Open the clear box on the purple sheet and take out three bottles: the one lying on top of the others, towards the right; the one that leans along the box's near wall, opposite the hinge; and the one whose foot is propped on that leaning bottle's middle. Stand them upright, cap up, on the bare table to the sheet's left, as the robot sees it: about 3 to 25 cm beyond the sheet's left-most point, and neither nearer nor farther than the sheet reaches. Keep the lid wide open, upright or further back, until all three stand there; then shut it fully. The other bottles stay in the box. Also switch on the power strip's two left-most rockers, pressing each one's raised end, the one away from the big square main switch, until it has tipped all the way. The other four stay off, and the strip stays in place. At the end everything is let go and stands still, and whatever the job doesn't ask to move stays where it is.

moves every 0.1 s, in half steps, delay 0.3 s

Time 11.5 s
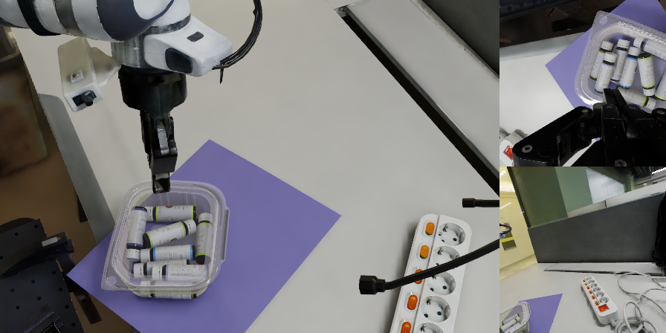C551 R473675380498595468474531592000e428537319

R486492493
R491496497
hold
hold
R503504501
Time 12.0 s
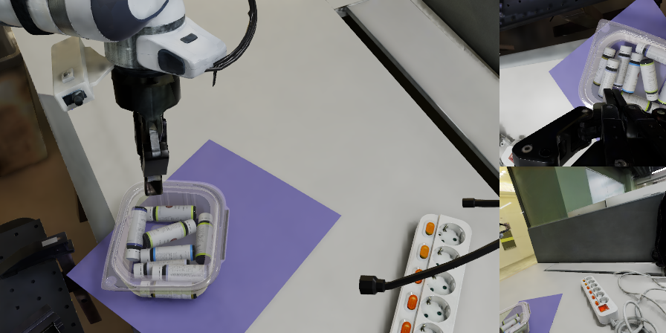C551 R471673378497595468476531592000e427537316

R504502502
R504502502
R504502502
R504502502
R504502502
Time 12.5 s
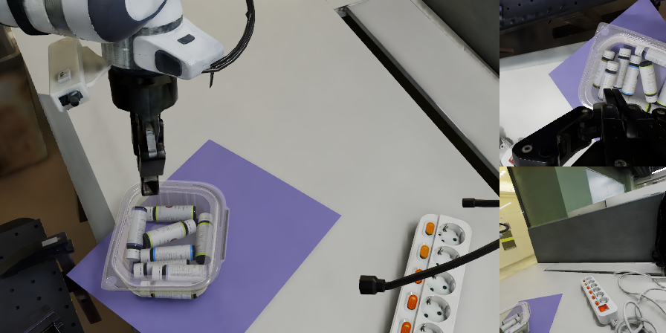C551 R470673377496595468477530592000e427537315

R504502502
R504502502
R485522489
R465542473
R436570452
R414590438499500498500
R400600428
R396604426
R412600434
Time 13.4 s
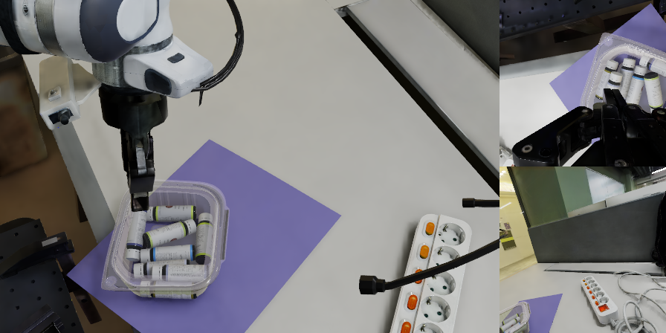C551 R465679373495594467477531592000e427537316

R427594443
R457588462
R478584479
R497582492
R507582500
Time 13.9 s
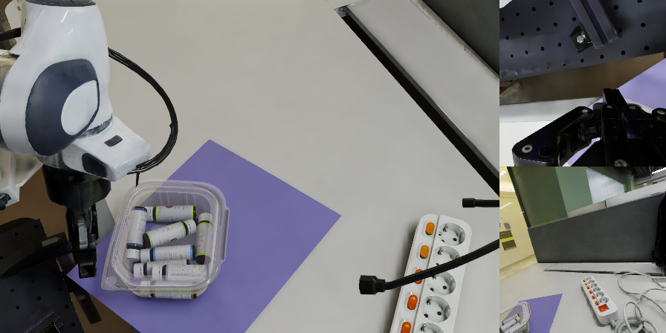C551 R448697361495594466476532592000e427538322

R508562502
R509540503496494498500
R506522505
R501510509
R498504508
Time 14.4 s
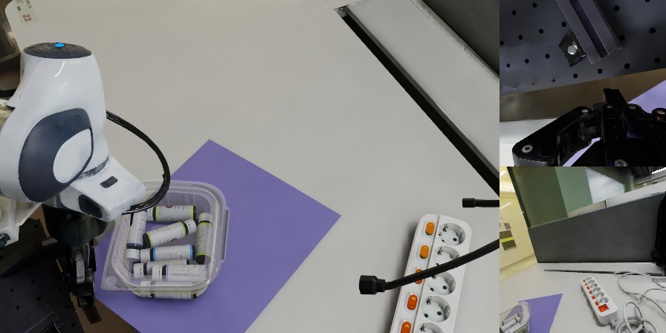C551 R447709358496594466479532592000e427541339

R497502507
R496502505
hold
hold
hold
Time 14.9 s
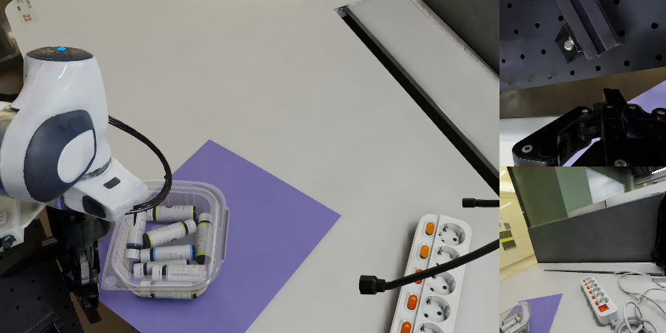C551 R447711359497594465477533592000e427543343

hold
hold
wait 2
R507498500
R512498499
R513498501
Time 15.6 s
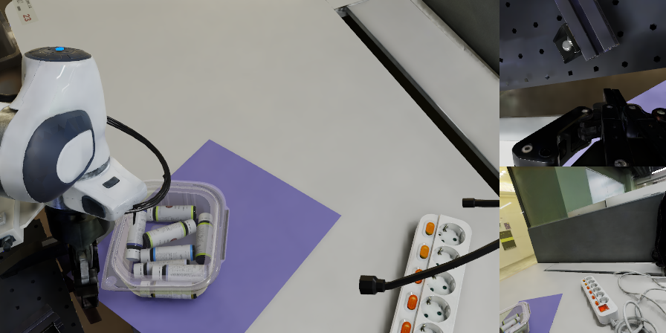C551 R447711359497594466476533591000e427543344

R514498503
R513498505
R513496505
R512492504
R511490502
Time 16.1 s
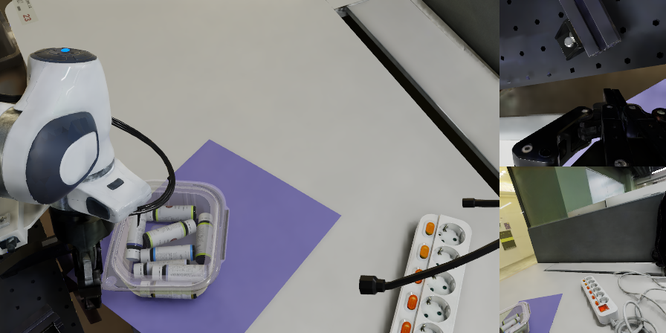C551 R448711359497594466477533592000e428543343

R513484501
R513480501
R512476499
R512470499
R513466498
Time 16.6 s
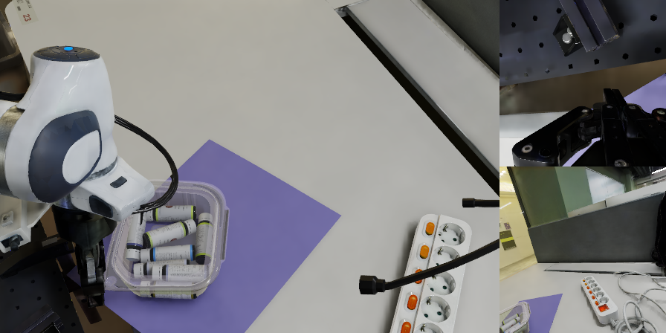C551 R449711360497594466477532592000e428543343

R513462498
R514458500
R514456500
R514450500
R516446499
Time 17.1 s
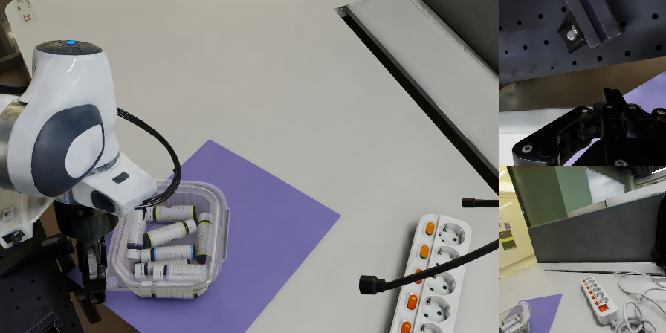C551 R450709360496594466476532591000e428542340

R518438502
R521430505
R526418509
R532406512
R548392513502504496500
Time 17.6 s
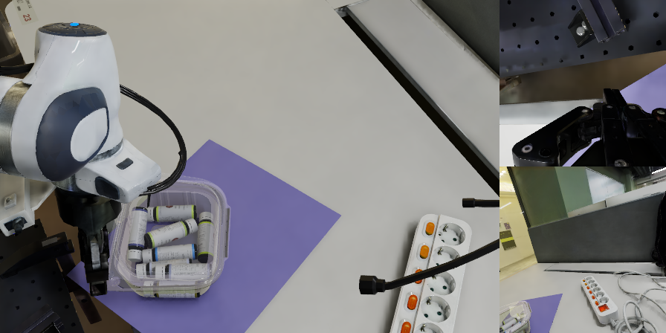C551 R451703360496594465475533591000e428539331

R561382514502504496500
R585380507
R604384497
R632402488
R650418482
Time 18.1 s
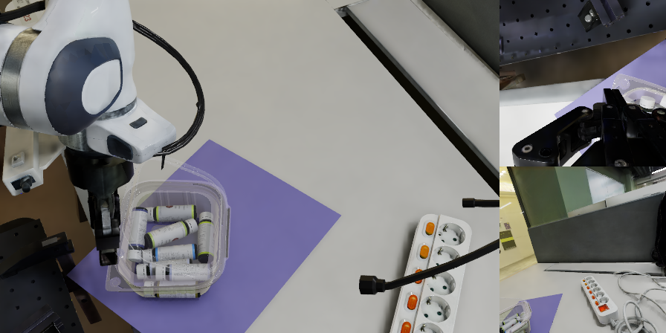C551 R456690363495594466476532592000e426537316

R667450483
R679476482493498497500
R676516484491498497500
R671550488488498496500
R638568503488498496500
